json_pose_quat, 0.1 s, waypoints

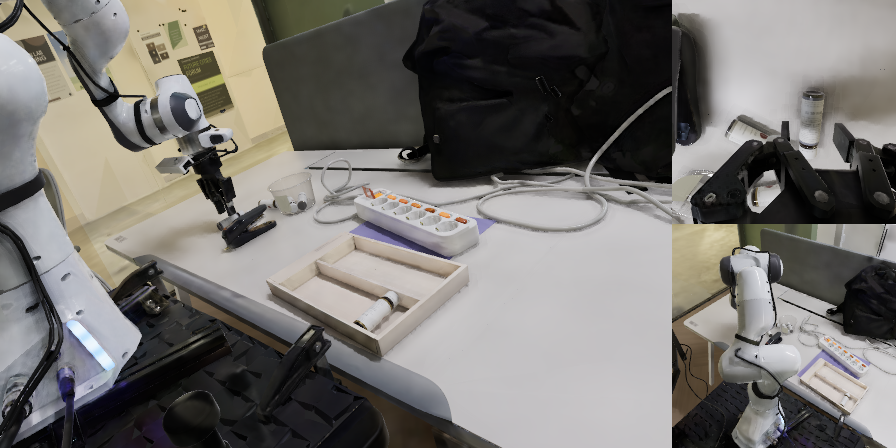R 455 425 43, -1 -1 -100, -2 100 -1, 50. Camera -19 -620 373, 56 73 -38, 68 -67 -29
{"arm": {"position": [0.455, 0.425, 0.043], "rotation": [0.003, 0.008, -1.000, 0.003], "gripper": 0.050}}

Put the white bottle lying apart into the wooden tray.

{"arm": {"position": [0.459, 0.428, 0.013], "rotation": [0.000, 0.007, -1.000, 0.000]}}
